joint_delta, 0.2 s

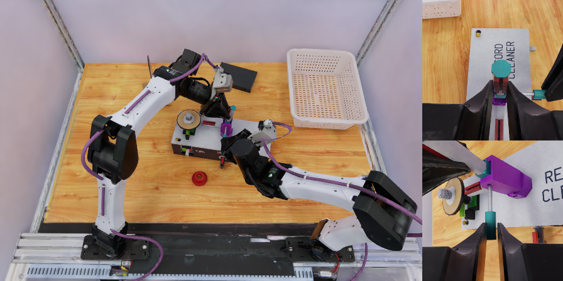R joints 55 80 40 13 38 66, 295 -27 163, 91 22 -36, -11 -70 -70, 12. L joints -27 118 106 -45 60 52, 367 -30 206, -15 -90 -41, -99 16 2, 16. Camera -171 17 974, 50 1 -87, 1 -100 0

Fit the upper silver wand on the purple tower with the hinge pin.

R491502499514494488488 L500500500500500500484
